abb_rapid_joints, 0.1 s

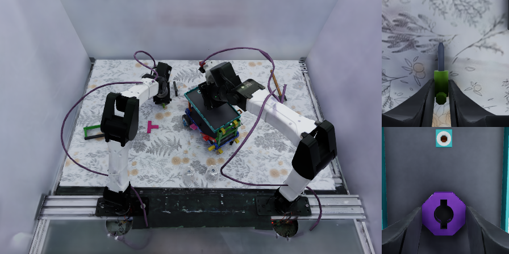R joints 38 96 86 -35 3 4, 359 -33 195, 60 38 -71, 54 -84 0, 42. L joints -18 125 95 -34 -10 -19, 476 173 25, 48 3 -88, 6 -100 -1, 12. Camera -194 36 937, 50 1 -86, 0 -100 -1
T_ROB_R: MoveAbsJ [38.3,96.0,86.5,-35.1,3.5,4.3], vmax, fine, tool0;
T_ROB_R: g_MoveTo 41.9;
T_ROB_L: MoveAbsJ [-18.0,125.1,95.1,-33.5,-10.2,-18.5], vmax, fine, tool0;
T_ROB_L: g_MoveTo 12.1;

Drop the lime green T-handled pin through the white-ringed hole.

T_ROB_R: g_MoveTo 0.0;
T_ROB_L: MoveAbsJ [-17.5,124.6,94.4,-32.9,-8.5,-15.1], vmax, fine, tool0;
T_ROB_L: g_MoveTo 0.0;
